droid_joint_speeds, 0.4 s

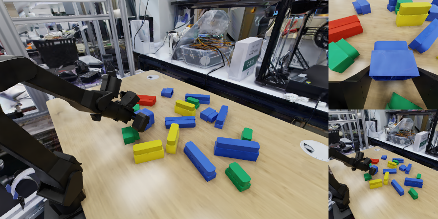R joints 39 78 29 3 19 17, 294 168 39, 72 17 -67, 24 -97 2, 60. Camera 110 -314 414, 44 71 -55, 84 -55 -4

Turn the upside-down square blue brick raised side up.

[-0.02, -0.02, 0.01, -0.02, -0.01, -0.02, 0.09]
